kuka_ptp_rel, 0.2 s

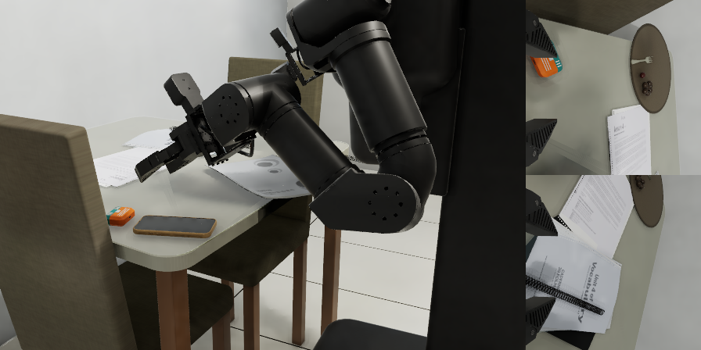R joints 7 -15 -24 -142 9 70 53, 470 -332 136, 79 28 -55, 34 -94 1, 72. L joints 29 18 15 -160 31 71 5, 377 215 102, 80 -16 -58, -21 -98 -2, 71. Camera -264 1063 439, 41 -86 -31, -90 -43 0

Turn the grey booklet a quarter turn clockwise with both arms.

R: PTP_REL {A1 5.48, A2 0.10, A3 -2.35, A4 -2.31, A5 -1.54, A6 -3.99, A7 3.34}
R: GRIP(31.1)
L: PTP_REL {A1 -2.47, A2 4.32, A3 -3.70, A4 2.09, A5 5.14, A6 -1.28, A7 3.95}
L: GRIP(30.3)
